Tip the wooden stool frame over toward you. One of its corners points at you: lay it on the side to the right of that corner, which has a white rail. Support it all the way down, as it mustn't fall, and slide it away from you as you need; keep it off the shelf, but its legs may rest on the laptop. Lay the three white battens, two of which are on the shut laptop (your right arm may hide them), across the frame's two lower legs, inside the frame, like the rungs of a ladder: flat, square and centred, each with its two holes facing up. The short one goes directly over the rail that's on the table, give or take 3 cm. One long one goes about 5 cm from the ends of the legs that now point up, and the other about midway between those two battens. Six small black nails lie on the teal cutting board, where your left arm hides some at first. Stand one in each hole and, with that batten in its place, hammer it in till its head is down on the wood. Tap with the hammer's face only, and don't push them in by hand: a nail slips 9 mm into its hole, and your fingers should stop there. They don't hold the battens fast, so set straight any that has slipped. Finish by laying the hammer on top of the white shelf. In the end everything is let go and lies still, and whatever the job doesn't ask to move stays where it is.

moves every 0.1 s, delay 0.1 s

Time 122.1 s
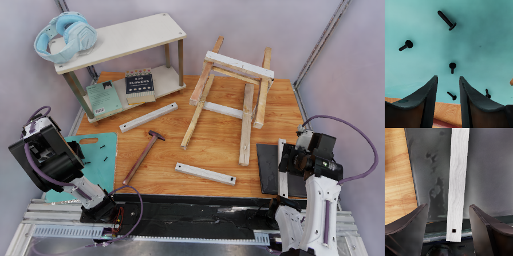C556 R596684332510582556598500482056 L391704341492600496472501596023

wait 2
L499505502
L500510503
L500514504
L500515505
L501513503
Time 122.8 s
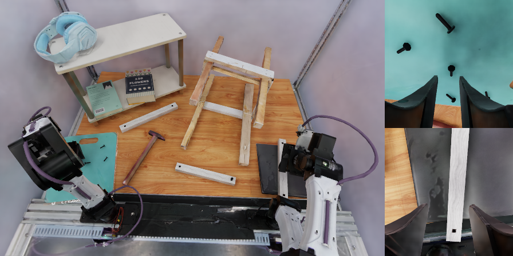C556 R596684332510582556598500482056 L390706342492600496471502596023

L502514500
L504515498
L505517497
L506518497
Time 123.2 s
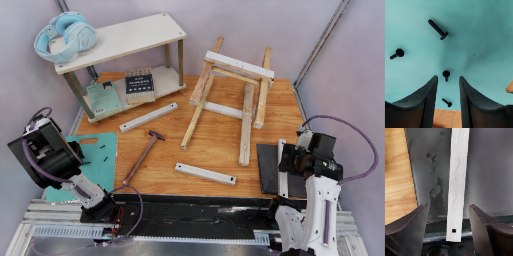C556 R596684332510582556598500482056 L389708343491600497471500596023

L505515498
L505512498
L505509498
L505508497
